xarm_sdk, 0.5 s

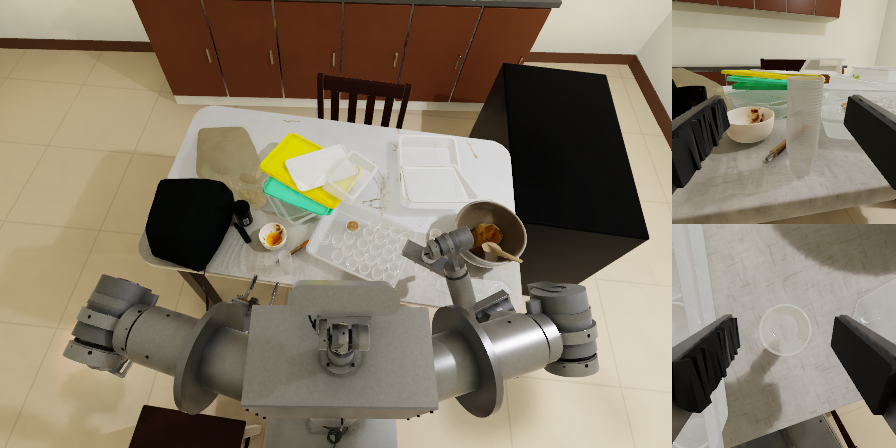R 362 -311 90, 26 -14 -96, -49 -87 0, 55. L 268 233 129, 95 -30 6, -31 -95 1, 72. Camera -197 24 1382, 48 -1 -87, 1 -100 2
right.set_servo_cartesian([362.2, -311.2, 89.8, -179.9, -17.2, -29.7])
right.set_gripper_position(483)
left.set_servo_cartesian([268.4, 233.1, 129.0, 10.5, -86.3, 151.7])
left.set_gripper_position(641)

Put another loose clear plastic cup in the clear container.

right.set_servo_cartesian([363.5, -312.4, 45.7, -179.9, -17.1, -29.8])
left.set_servo_cartesian([268.5, 233.1, 129.0, 10.6, -86.3, 151.6])
left.set_gripper_position(629)
